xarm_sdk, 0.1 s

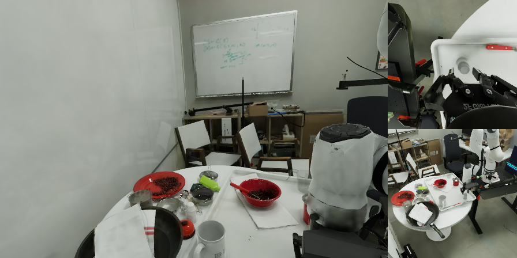R 352 145 75, -2 -1 -100, 99 14 -2, 55. Camera 394 549 512, 55 -80 -24, -83 -55 -7
arm.set_servo_cartesian([352.4, 145.3, 74.9, -179.0, 0.6, 97.9])
arm.set_gripper_position(565)

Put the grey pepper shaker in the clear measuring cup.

arm.set_servo_cartesian([354.6, 150.0, 68.2, -179.9, 0.1, 97.4])
arm.set_gripper_position(509)
